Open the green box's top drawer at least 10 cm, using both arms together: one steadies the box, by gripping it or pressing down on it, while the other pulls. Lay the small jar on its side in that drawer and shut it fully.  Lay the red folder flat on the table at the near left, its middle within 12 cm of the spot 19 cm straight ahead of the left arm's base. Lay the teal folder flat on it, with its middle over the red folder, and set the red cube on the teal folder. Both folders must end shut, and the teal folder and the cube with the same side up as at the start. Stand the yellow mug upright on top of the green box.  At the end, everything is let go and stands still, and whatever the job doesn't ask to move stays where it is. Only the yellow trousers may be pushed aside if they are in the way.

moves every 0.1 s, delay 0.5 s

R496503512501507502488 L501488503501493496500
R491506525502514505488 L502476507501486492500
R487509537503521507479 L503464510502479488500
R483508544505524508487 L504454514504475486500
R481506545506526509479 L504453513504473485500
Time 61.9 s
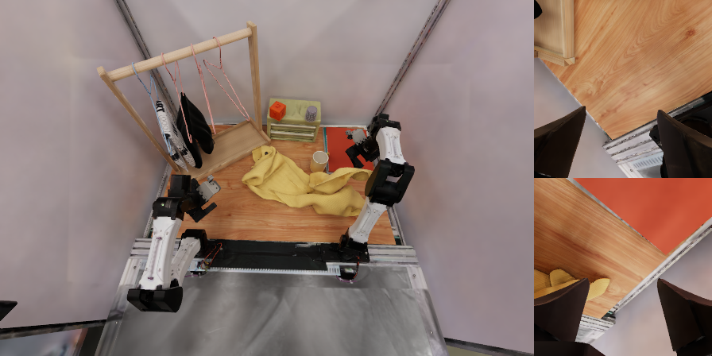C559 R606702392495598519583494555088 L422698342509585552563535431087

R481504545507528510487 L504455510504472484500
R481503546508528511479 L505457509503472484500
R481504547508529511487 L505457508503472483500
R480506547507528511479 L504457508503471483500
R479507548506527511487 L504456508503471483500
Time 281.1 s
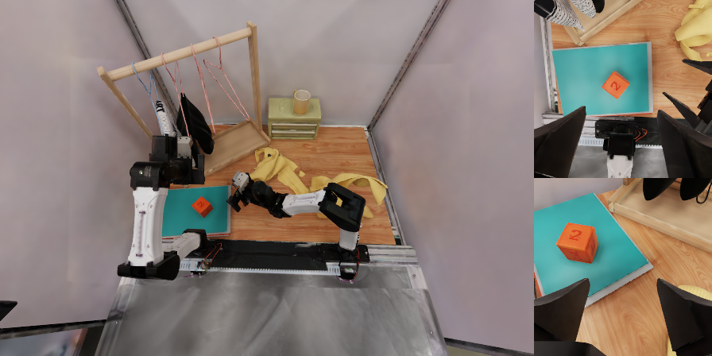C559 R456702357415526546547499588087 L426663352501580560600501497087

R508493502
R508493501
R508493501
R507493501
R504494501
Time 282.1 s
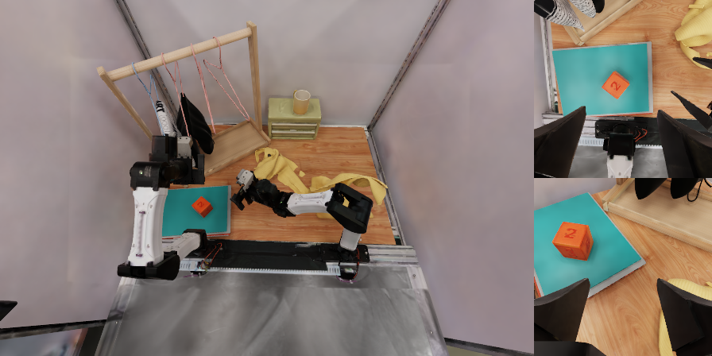C559 R461699358416526548549499587087 L426663352501580560600501497087

R500502500
hold
hold
hold
hold
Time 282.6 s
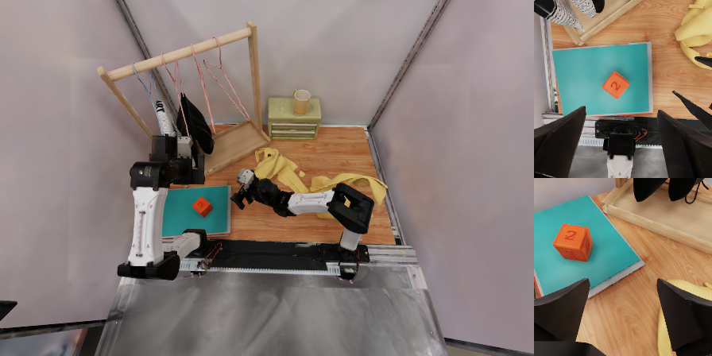C559 R461698358416525548549499587087 L426663352501580560600501497087

hold
hold
hold
hold
hold
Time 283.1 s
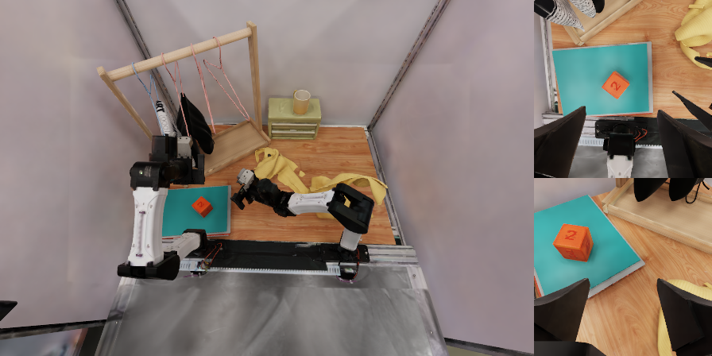C559 R461699358416525548549499587087 L426663352501580560600501497087

hold
hold
hold
hold
hold
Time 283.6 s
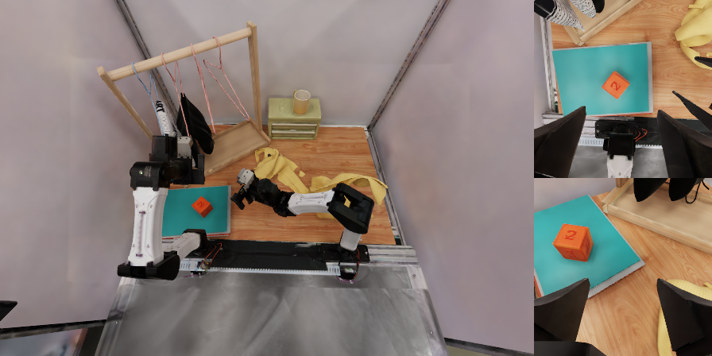C559 R461699358416525548549499587087 L426663352501580560600501497087

done
